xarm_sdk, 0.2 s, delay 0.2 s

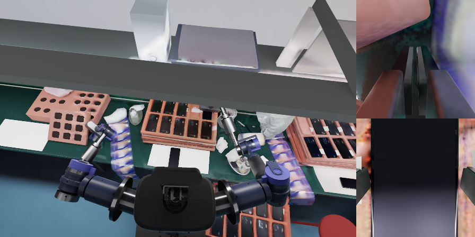R 699 -251 116, 39 -5 -92, -14 -99 -1, 77. L 535 672 25, 31 58 -75, -35 -66 -66, 3. Camera -172 8 1371, 53 -1 -85, 2 -100 3
right.set_servo_cartesian([699.3, -251.1, 116.1, -179.5, -23.4, -8.5])
right.set_gripper_position(724)
left.set_servo_cartesian([534.7, 672.1, 25.0, -138.8, -0.2, -28.2])
left.set_gripper_position(28)

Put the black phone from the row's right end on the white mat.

right.set_servo_cartesian([687.7, -248.3, 154.5, -179.7, -23.1, -8.4])
right.set_gripper_position(548)
left.set_servo_cartesian([536.8, 675.3, 21.6, -138.5, -0.3, -28.2])
